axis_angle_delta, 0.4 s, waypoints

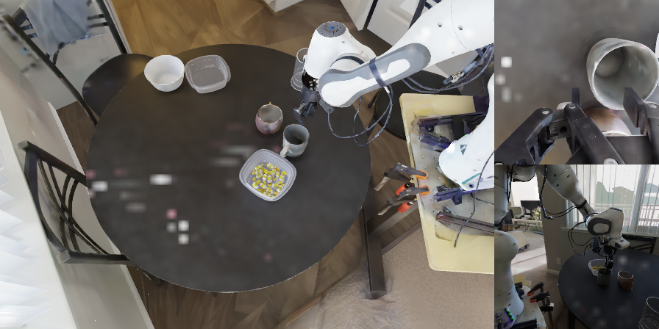R 536 -98 162, 3 7 -100, 63 77 7, 46. Camera 680 552 1053, 4 -46 -89, -100 -7 -1

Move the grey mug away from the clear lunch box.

position: -0.5 -0.3 0.3; rotation: -0.74 -0.10 -0.67 1.5; gripper: 4.6
